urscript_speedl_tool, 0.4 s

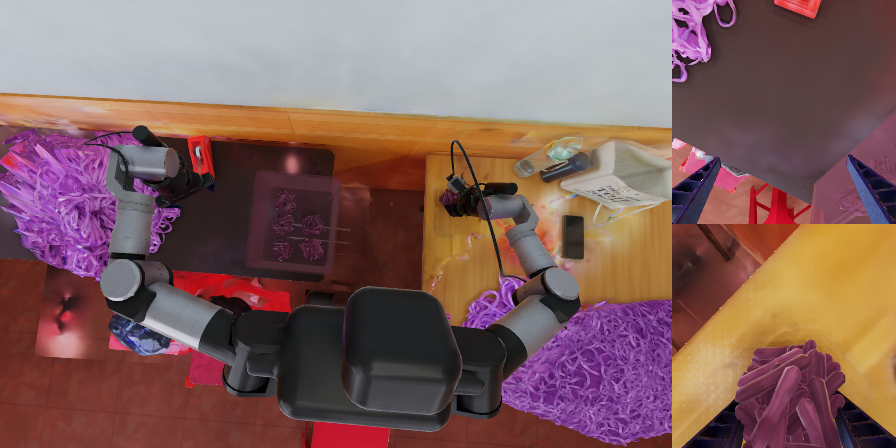R 425 1154 205, -23 93 28, 75 -2 67, 60. L -432 955 177, -5 100 -6, 87 7 48, 102. Camera 1154, 0 100 10, 100 0 0

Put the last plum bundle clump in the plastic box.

speedl(in_tool([0.145, -0.102, -0.066, 0.14, 0.04, -0.08]), a=5) # right
rq_move(180) # right
speedl(in_tool([0.000, 0.000, 0.000, 0.00, 0.00, 0.00]), a=5) # left
rq_move(0) # left
